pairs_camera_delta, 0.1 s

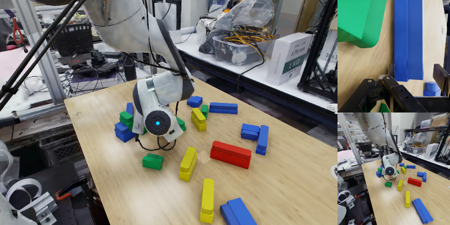R -15 6 869, 4 -7 100, 18 -98 -7, 58. Camera 524, -5 -83 -56

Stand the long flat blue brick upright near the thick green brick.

position x=-18 y=+17 z=-33 rotation rx=-1.4 ry=-0.3 rz=+0.4 grip=+1
